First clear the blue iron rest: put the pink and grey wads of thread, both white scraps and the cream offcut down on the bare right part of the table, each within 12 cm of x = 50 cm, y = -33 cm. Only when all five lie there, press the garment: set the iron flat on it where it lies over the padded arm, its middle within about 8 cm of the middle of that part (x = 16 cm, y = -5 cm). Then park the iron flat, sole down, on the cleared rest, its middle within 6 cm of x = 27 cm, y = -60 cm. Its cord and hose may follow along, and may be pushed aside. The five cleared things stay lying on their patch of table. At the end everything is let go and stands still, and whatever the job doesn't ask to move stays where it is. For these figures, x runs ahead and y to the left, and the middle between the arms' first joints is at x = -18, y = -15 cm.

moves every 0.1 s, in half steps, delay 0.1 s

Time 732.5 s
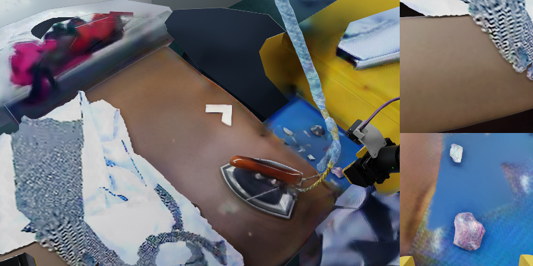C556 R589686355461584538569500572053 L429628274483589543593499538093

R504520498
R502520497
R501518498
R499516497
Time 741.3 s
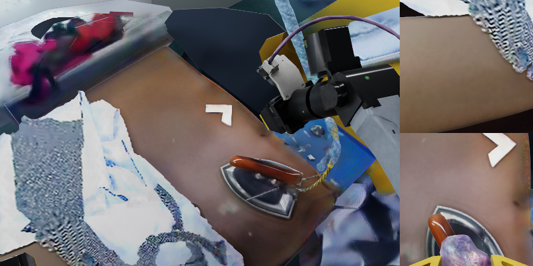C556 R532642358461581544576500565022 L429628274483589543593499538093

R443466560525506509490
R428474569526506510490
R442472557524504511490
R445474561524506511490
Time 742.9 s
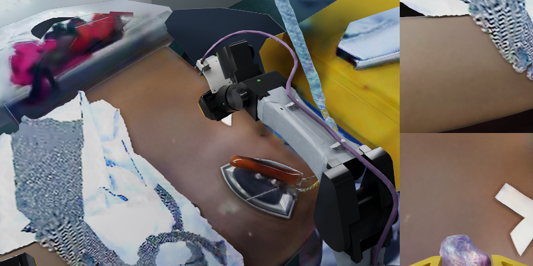C556 R504668387463577552582500558021 L429628274483589543593499538093

R451482582531512518490
R453472579531510518490
R453478579531510518490
R452482581533512519490
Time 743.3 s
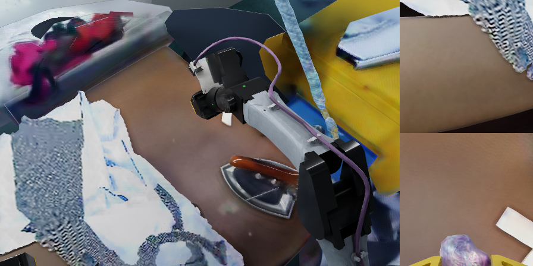C556 R499676395464574557584500554021 L429628274483589543593499538093

R456472574533510519490
R456480574533510519490
R456482576533512519490
R460466569533510519490
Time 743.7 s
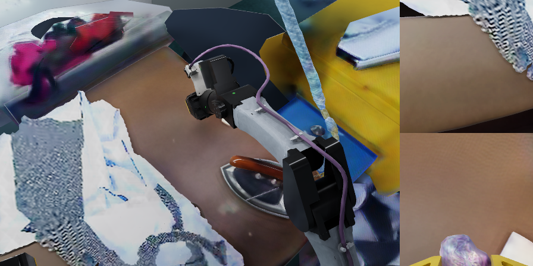C556 R495685404464569563587500550021 L429628274483589543593499538093

R462478566533510519490
R461486565533510519490
R463474562531508518490
R468482548528506516490
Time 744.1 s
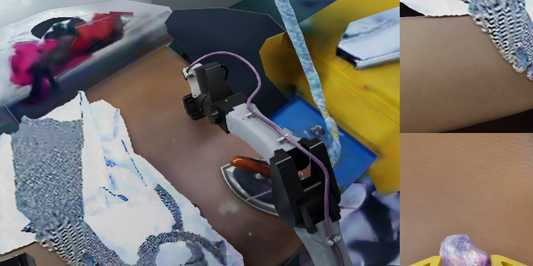C556 R493692409465566567589500546021 L429628274483589543593499538093

R473480535526504515490
R475470532526504515490
R478476527524502514490
R479488520519502511490
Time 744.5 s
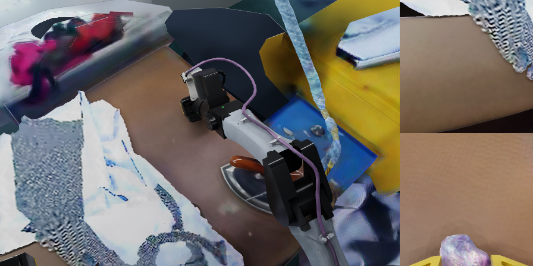C556 R492696412464562570589500545021 L429628274483589543593499538093

R482498515516502509490
R483498513514502508490
R483492513514502508490
R483486513516502509490
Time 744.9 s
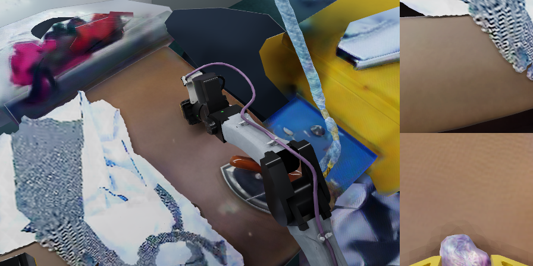C556 R492700413464561571589500545021 L429628274483589543593499538093

R483488513516502509490
R484488512514502508490
R484490512512502507490
R485494510512502507490
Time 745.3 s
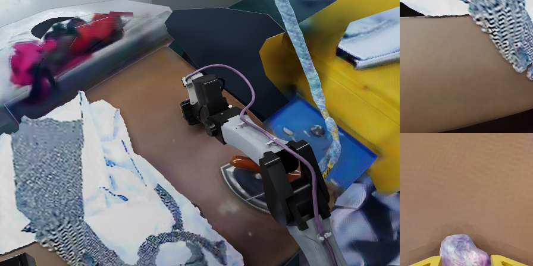C556 R491701413464559572589500545021 L429628274483589543593499538093

R486494508510502506490
R487494506510502506490
R487494506509500505524
R486494504509500505524
